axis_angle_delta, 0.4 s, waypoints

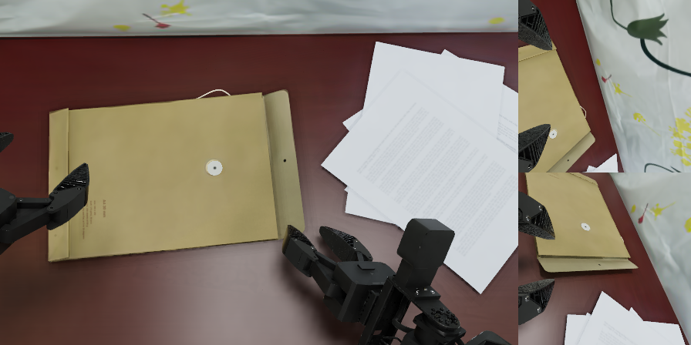R 345 23 62, 62 50 -61, 18 -84 -51, 52. L 371 335 226, 76 -22 -61, -27 -96 1, 92. Camera 155 68 890, 31 4 -95, 11 -99 0

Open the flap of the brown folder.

right position: 2.7 2.0 -2.7; rotation: -0.72 -0.16 -0.67 0.8; gripper: 5.2
